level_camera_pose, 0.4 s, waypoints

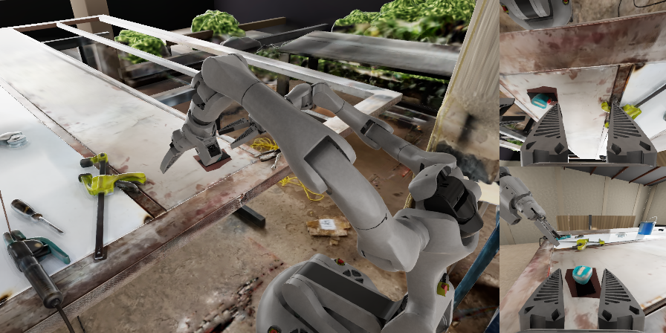R -81 567 1047, -85 30 -44, -46 0 89, 99. L -207 539 848, -38 82 43, -75 0 -66, 118. Camera 641, 0 55 84, 100 0 0
R480642512415530456454500589099 L448635462462582543425500434118

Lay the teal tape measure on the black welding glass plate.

done
